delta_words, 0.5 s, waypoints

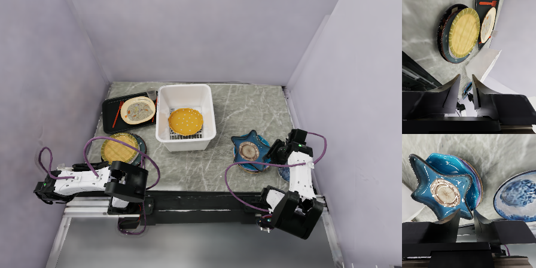R 346 863 374, -8 90 42, 79 32 -52, 35. L -385 795 302, 7 62 78, 4 -79 62, 32. Camera 959, 2 86 51, 100 -3 0

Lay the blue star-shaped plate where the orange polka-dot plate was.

R left 1 up 9 away 16 tipaway 5 tipleft 1 open 1 L right 0 close 1
